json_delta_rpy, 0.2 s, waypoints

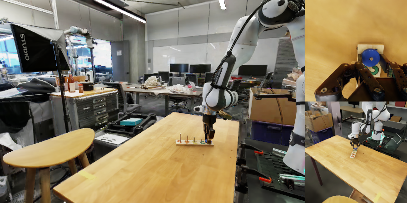R 399 -85 26, -1 -1 -100, -47 88 0, 37. Camera 244 809 445, 50 -84 -21, -86 -51 0

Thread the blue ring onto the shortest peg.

{"arm": {"position": {"x": -1.4, "y": 1.6, "z": 0.0}, "rotation": {"roll": 0.3, "pitch": -0.2, "yaw": 0.0}, "grip": 0.00}}
